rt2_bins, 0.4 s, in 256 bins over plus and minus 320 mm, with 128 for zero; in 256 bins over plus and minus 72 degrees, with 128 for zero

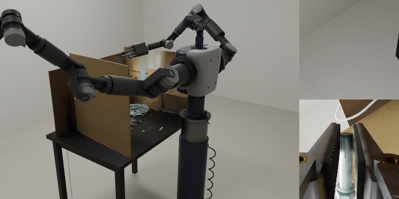R 594 -19 479, 53 82 -20, -53 14 -83, 10. L 411 1064 609, 75 34 -58, 8 81 58, 74. Camera -712 1445 870, 55 -76 -34, -81 -59 0

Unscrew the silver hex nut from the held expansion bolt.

0 128 128 128 128 128 128 255 142 115 140 147 127 121 2
